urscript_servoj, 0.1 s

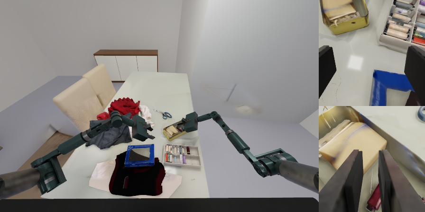R joints -56 75 71 -53 70 68 -80, 669 -167 77, 22 71 -67, 96 -28 1, 13. L joints -119 -78 146 -98 -44 65 20, 536 47 158, 13 -63 -76, -98 -21 1, 59. Torso joints 196. Base. Camera 104 0 780, 76 -1 -66, -1 -100 0
servoj([-0.9813, 1.3147, 1.2326, -0.9268, 1.2189, 1.1955, -1.3970]) # right
rq_move(215) # right
servoj([-2.0731, -1.3611, 2.5524, -1.7112, -0.7757, 1.1427, 0.3451]) # left
rq_move(66) # left
set_torso([0.196])
set_base([0.000, 0.000, 0.0000])

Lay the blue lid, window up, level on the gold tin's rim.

rq_move(217) # right
servoj([-2.0625, -1.3570, 2.5443, -1.7204, -0.7756, 1.1432, 0.3554]) # left
rq_move(64) # left
set_base([0.000, 0.000, 0.0005])
